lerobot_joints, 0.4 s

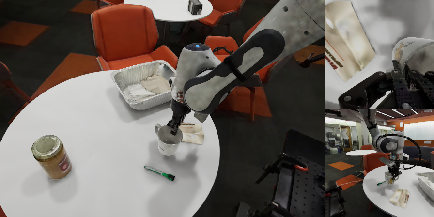R joints -7 34 6 -118 6 151 -9, 589 7 107, 0 12 -99, -1 99 12, 9. Camera 424 477 729, 30 -63 -72, -86 -51 8
{"j1.pos": -7.3, "j2.pos": 34.0, "j3.pos": 6.2, "j4.pos": -117.8, "j5.pos": 6.5, "j6.pos": 151.5, "j7.pos": -8.5, "grip.pos": 10}

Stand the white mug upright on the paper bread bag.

{"j1.pos": -12.6, "j2.pos": 36.2, "j3.pos": 9.1, "j4.pos": -111.0, "j5.pos": 1.0, "j6.pos": 143.6, "j7.pos": -28.4, "grip.pos": 0}
